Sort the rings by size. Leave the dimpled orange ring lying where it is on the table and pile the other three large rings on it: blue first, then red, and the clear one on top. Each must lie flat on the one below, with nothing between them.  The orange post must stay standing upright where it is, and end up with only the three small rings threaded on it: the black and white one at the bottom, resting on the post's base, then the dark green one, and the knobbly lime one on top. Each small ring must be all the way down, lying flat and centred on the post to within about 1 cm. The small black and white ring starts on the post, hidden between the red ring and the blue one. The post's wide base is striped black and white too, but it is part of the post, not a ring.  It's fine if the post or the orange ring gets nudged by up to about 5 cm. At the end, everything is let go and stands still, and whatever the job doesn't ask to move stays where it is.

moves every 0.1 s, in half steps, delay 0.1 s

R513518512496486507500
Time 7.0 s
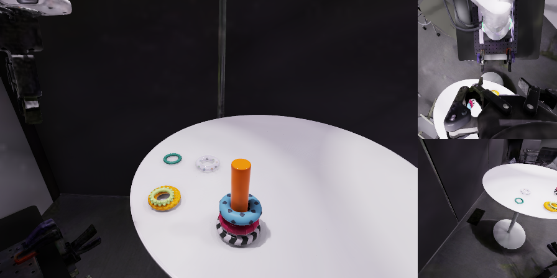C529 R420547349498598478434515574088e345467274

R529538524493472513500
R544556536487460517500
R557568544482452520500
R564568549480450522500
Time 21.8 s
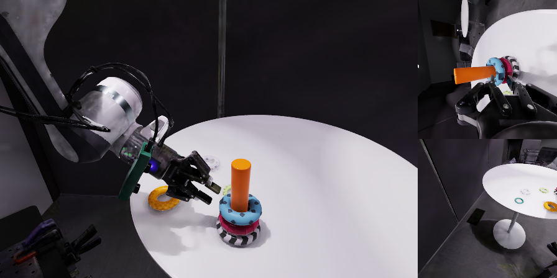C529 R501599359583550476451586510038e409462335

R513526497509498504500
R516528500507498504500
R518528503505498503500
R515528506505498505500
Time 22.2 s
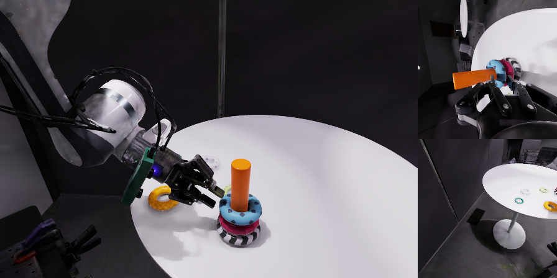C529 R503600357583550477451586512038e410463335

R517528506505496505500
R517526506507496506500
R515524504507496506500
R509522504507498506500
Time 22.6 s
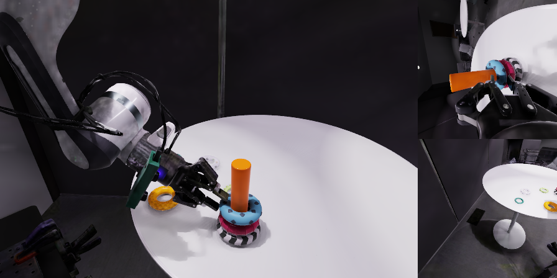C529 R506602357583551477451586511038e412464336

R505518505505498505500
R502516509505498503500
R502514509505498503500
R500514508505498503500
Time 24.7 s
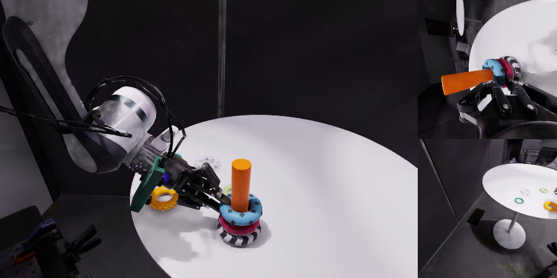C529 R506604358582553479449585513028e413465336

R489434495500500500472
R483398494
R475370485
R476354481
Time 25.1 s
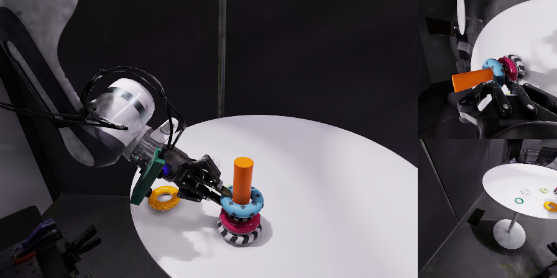C529 R507595360583552480450585514028e409461331

R476350479
R483354479
R484362481
R479390484497502505490
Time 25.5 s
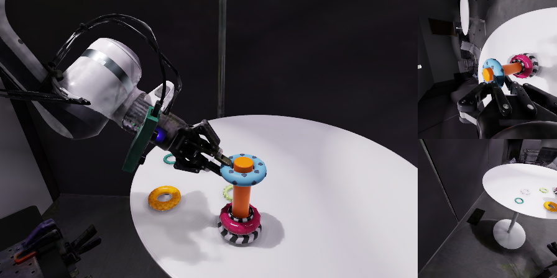C529 R507574360584551480451586514028e398455318

R470416488497502505490
R444452502497502505490
R421478517497500505490
R411492525
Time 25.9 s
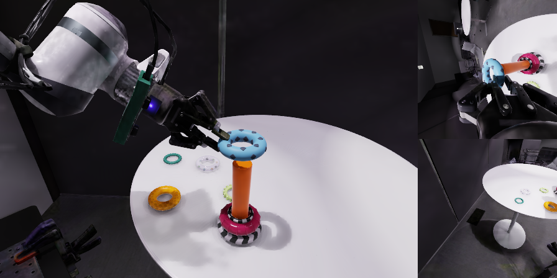C529 R503563362583553481449585515028e390452310

R409508524494502500490
R410518520492504500490
R410528520494506499490
R429524511494506499490
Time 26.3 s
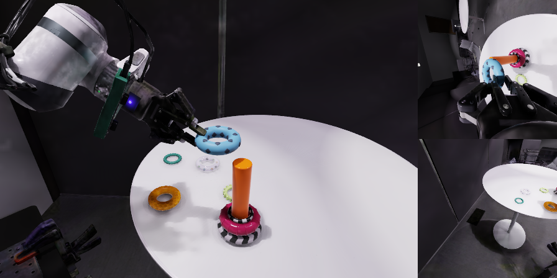C529 R491566369583554482448584513028e387452309

R433532510497506497490
R435542510497508497490
R431554513497508497490
R442548510494508499490
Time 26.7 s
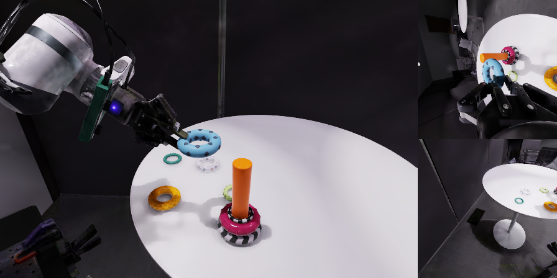C529 R481571373583553483448585514028e386452312

R446554511494508499490
R448560511495508497490
R443568512495508497490
R454558509495508497490
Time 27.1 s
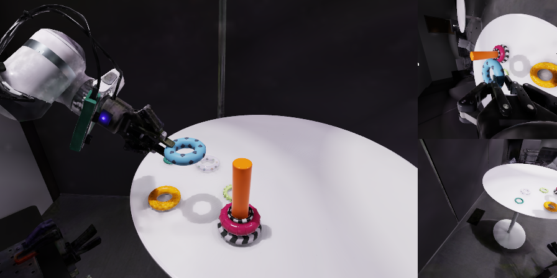C529 R473579377583554483448584514028e388453318

R456562509495508497490
R458566512495508497490
R457574516495508495490
R465562514495508495490
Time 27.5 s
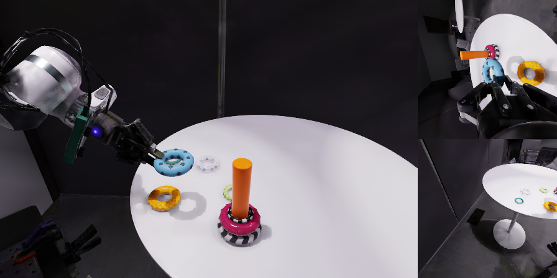C529 R466588379583554483448584515028e391455326

R465568514495508495490
R470570513495508495490
R472568511495508495490
R475564508495506495490
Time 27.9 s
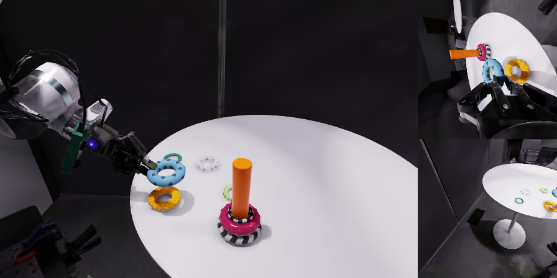C529 R460598382582554482449584516028e394459336

R484544504495506495490
R491536502493506494490
R496530501495504495490
R498526500495504495490
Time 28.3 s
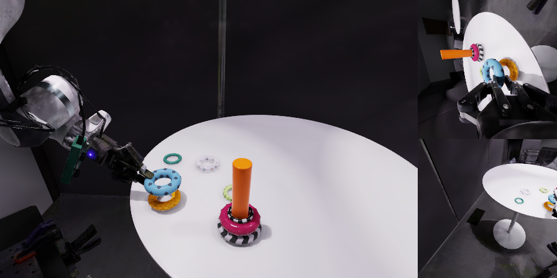C529 R458605383582554481448584516028e396462343

R499524498495504495490
R499520498496502493490
R498518500496502493490
R500512500496502493490
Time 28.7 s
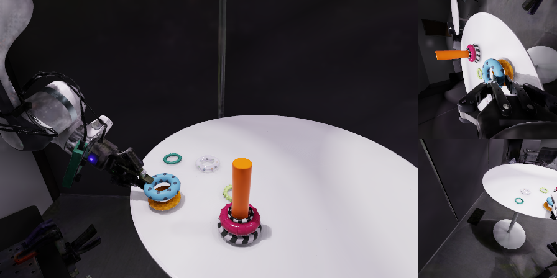C529 R457609383582554480448584516028e398465346

R502512500496502493490
R504514499496502493490
R505510497496500493490
R505506497496500493490
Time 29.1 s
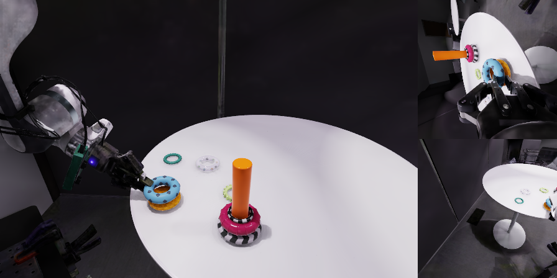C529 R456611383581555480448584516028e398466348

R505500497496500493490
R505496497496500493490
R505496497496500493490
R505496497496500493490
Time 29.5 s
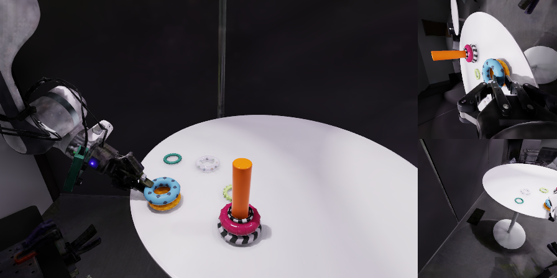C529 R457612383582554480448584516028e399467349

R502498499496500493490
hold
hold
hold
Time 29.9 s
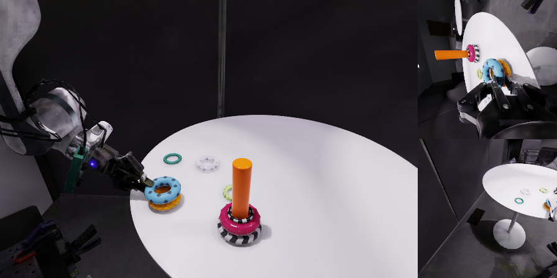C529 R457611383583551479451586514028e399467350

hold
hold
hold
hold
R499498498500502502514
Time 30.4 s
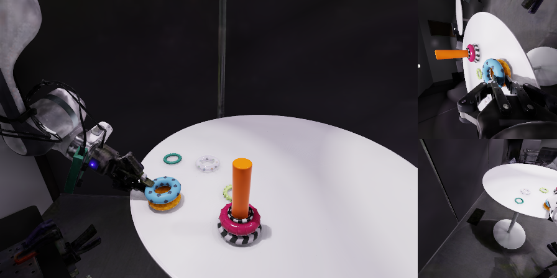C529 R457612383584551479451586514028e399468351

R499498498500502502510
R484488500500502502510
R468480504
R460474488
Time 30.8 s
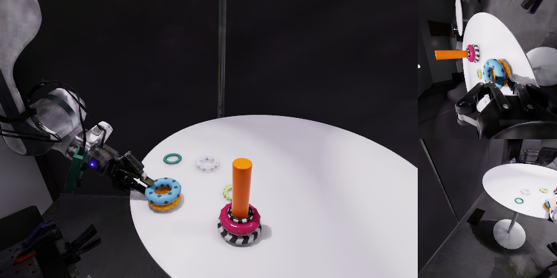C529 R456612383583551478451586515038e398467350

R459468469
R475468436498494500500
R494468410498490501500
R506470404500488500500
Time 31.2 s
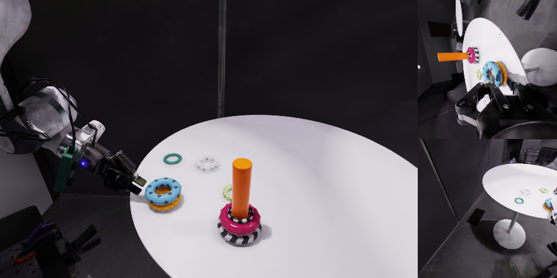C529 R452609379584551479451586513038e396465347

R530474409501486502500
R547480413503486505500
R556486417502486507500
R566490428504486509500
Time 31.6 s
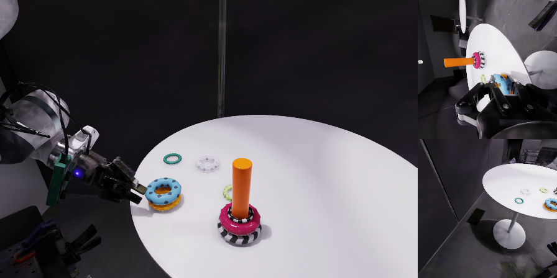C529 R459606367586548484453588509038e397461341

R570494437504486509500
R573496449502486509500
R575498457502486509500
R577502466501486511500
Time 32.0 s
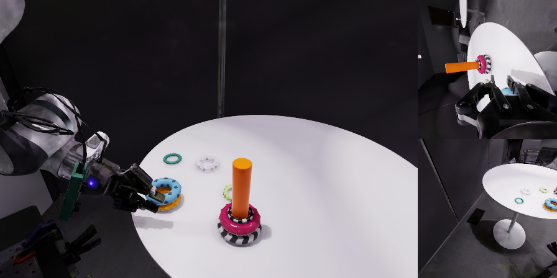C529 R472605359587548490452588506038e401460335

R579504475501486511500
R585506485501486511500
R589510492501486511500
R588516494499486510500
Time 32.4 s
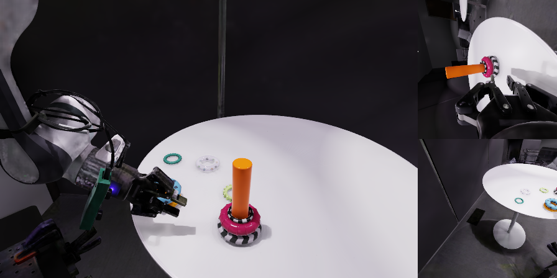C529 R485604357587549496451587503038e405460332

R561520495499490510500
R552530497498492510500
R545534501499492510500
R545536501499494510500
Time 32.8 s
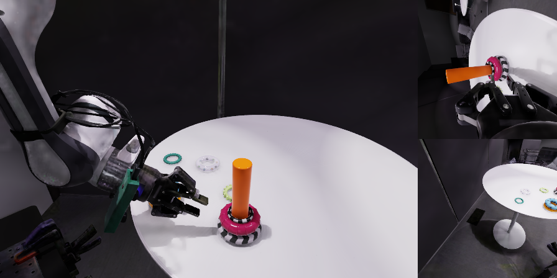C529 R496604357587549499451587500038e410462332

R542540498499496510500
R536540495499498510500
R528540495499498510500
R520536495499498510500
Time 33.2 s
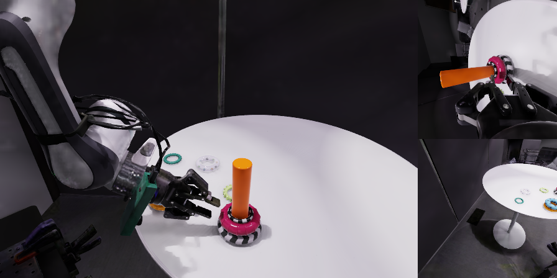C529 R502606357587549500451587500038e414464334

R516534494499498510500
R514530493499498510500
R514528493500498508500
R514528493500498508500
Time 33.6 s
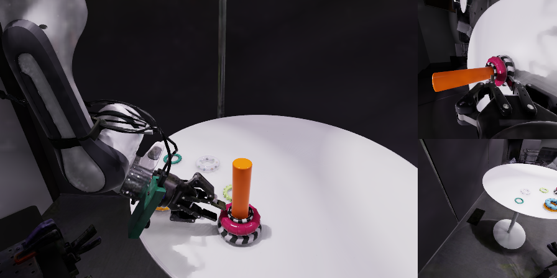C529 R505609357587549500451587499038e416466336

R510526492500498508500
R506522493500498508500
R502518492500498508500
R498516491502498509500
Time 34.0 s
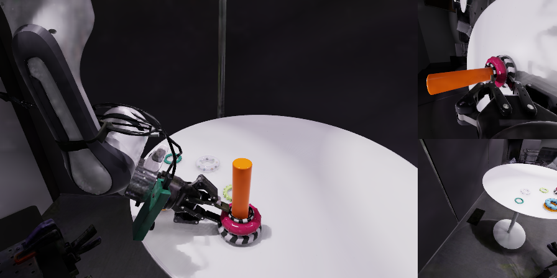C529 R506610358587549500451587499038e418468337

R498514491502498509500
R498514491500498508500
R498512491500498508500
R499508496
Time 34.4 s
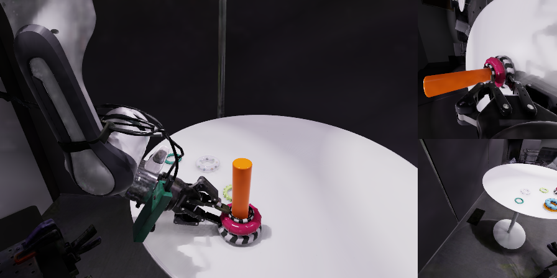C529 R506611357586552501448586499038e418468336

R499506498
R498504500
R496504499
R496504499
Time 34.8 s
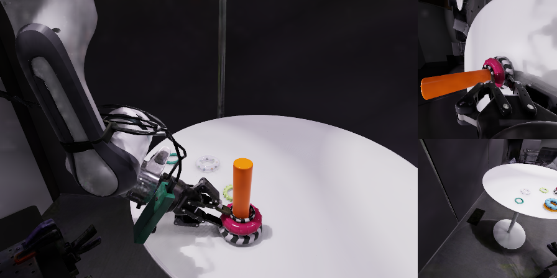C529 R506611357585553501447585499038e419468336

R498504500
R498502500
hold
R502496500
R503494503
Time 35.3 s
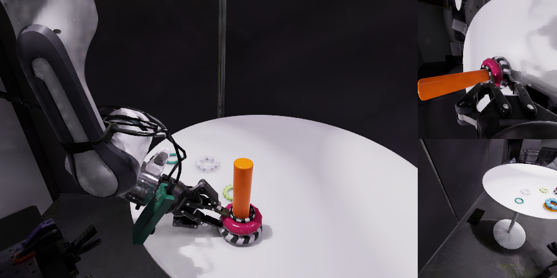C529 R506612356584553501447584499038e419468336

R503494503
R503494503
R504496501
R508496502
R514496503
R512496503
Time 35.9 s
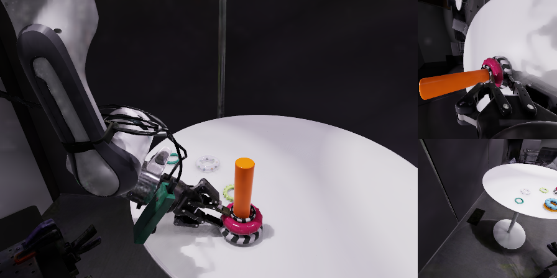C529 R507612357585553501447585499038e419468336

R508498502
hold
hold
hold
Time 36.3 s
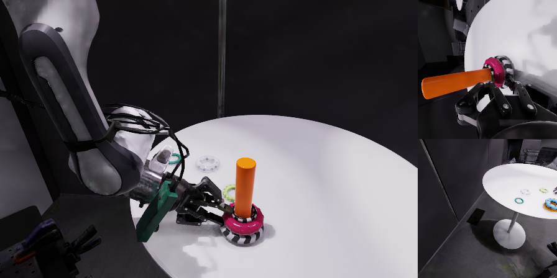C529 R508611357585553501447585500038e419468336

hold
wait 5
R500502498498500500463
R500502498498500500463
R500502498500502500466
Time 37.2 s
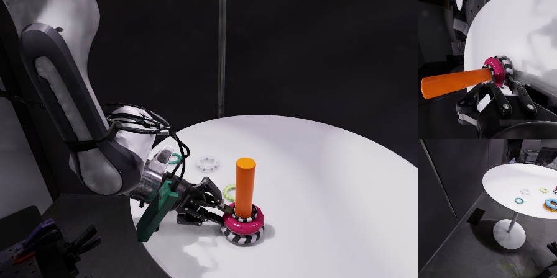C529 R508611357585553501447585499027e419468336

R500502500500502500474
R495472497500502500474
R491442496500502500474
R485406494
R479372493
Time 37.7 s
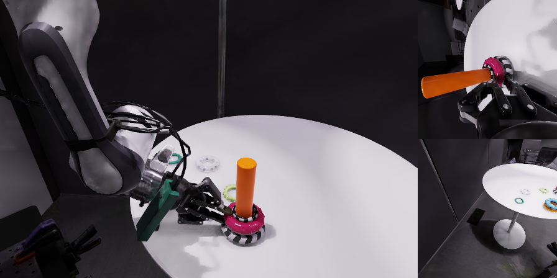C529 R508609357584554501446584498026e417466334

R477348492
R476338490
R478338490
R482342491
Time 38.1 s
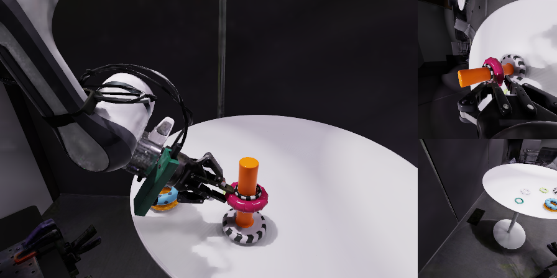C529 R509590358584554501446584498026e407458324

R480350489
R476358488
R468382488
R461404490
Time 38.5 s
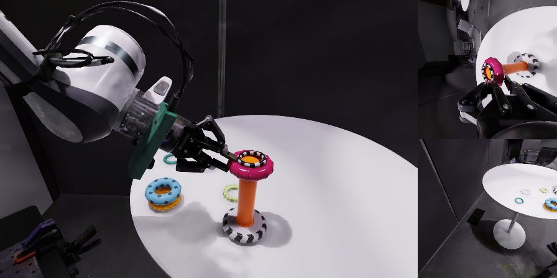C529 R509571359585553501447585498026e395453312

R435438502
R414464515
R413480519
R407496524
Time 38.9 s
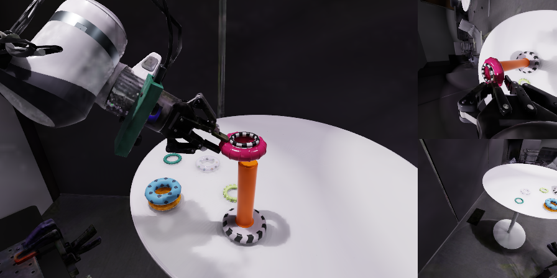C529 R502565362584555502445584499026e387452306

R406506521500504494490
R401514522498504493490
R423510511498506493490
R427514510500506494490
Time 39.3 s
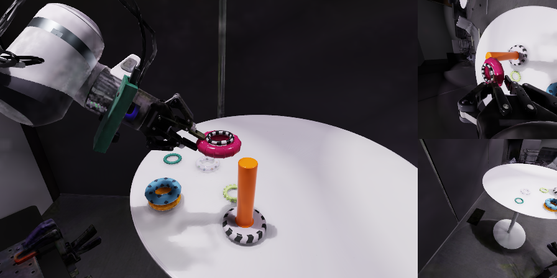C529 R490568368583555503445583497026e384452305

R428520508502508492490
R420530514502508492490
R434522508502508492490
R436530508502506492490
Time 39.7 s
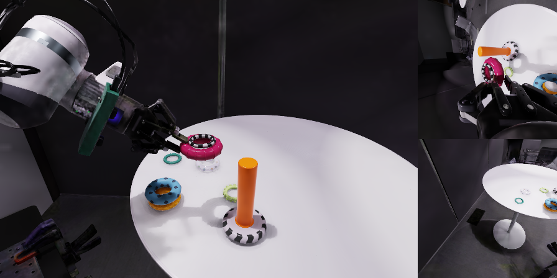C529 R481572372583555503445583497026e383452306

R438540509501508494490
R431552511501508494490
R445540506500508494490
R446546509500508494490
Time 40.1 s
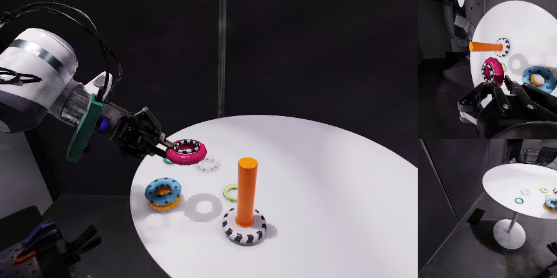C529 R472579376583555503445583497026e384452310

R448550509500508492490
R441560512502508492490
R455546507502506492490
R457552505500506494490
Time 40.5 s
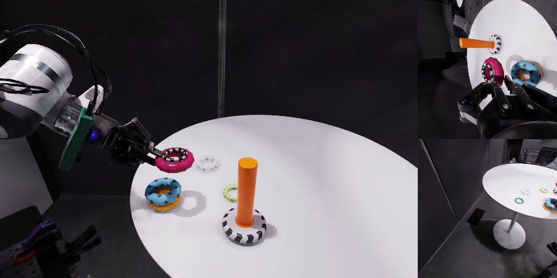C529 R464587379583555503445583498026e387453317

R464550505500506492490
R466550510500508492490
R468548510502506492490
R480530507502506492490
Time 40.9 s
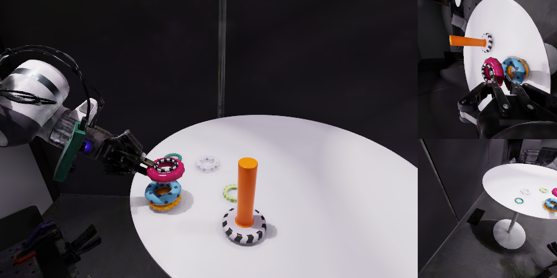C529 R458595381583556503444583497026e390455325

R489526501502506492490
R496520499502506490490
R499516498502506490490
R499514498502504490490
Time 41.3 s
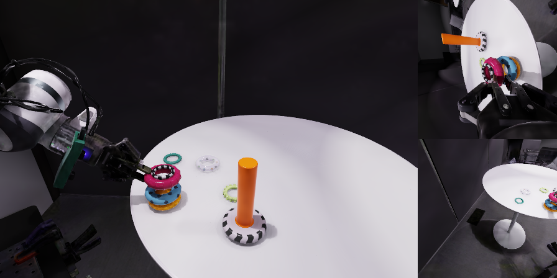C529 R457601382583556502444583498026e393457331

R499512498502504490490
R498510500502502490490
R500502500502502490490
R500502500502502490490
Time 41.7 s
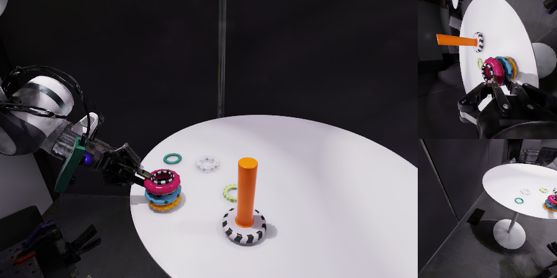C529 R456604382582557500443582498026e395458335

R502502499503500488490
R500502498502500490490
R499502496502500490490
R497500497502500492490
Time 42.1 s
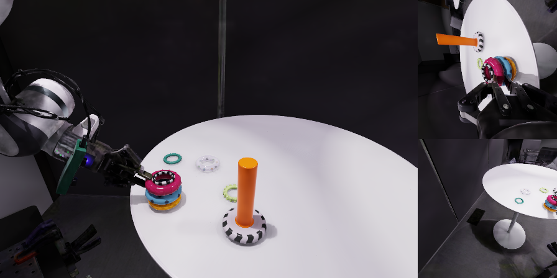C529 R457605382583555501445583498026e396459336

R497500495502500492490
R497498495501500494490
R497498495501500494490
R497498495
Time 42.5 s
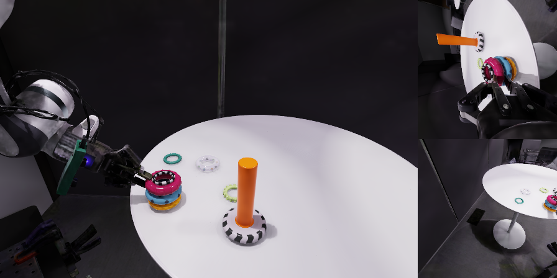C529 R457605382584554501446584499026e396460337

R497498495
R497496495
R499496496
R499496496
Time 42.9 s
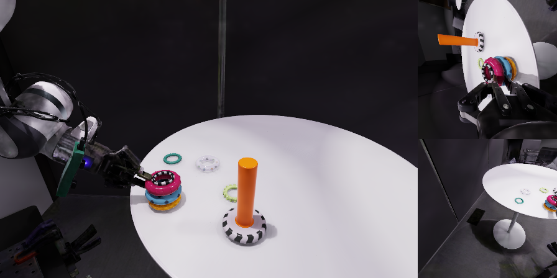C529 R456605382585553501447585499026e396460338

R499496496
R499496496
R499496496
R499496496500500500514
R499496498502502500512
R476480498502502500512
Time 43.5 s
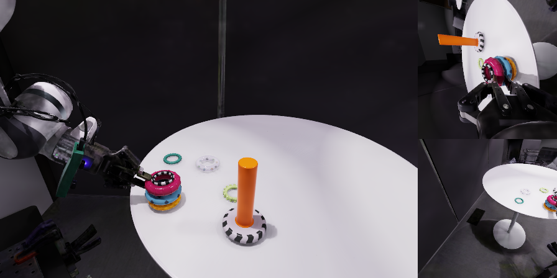C529 R456605382585553501447585499033e396460338

R452462500502500500505
R454450503494500500500
R464442505488500499500
R486444505471498501500
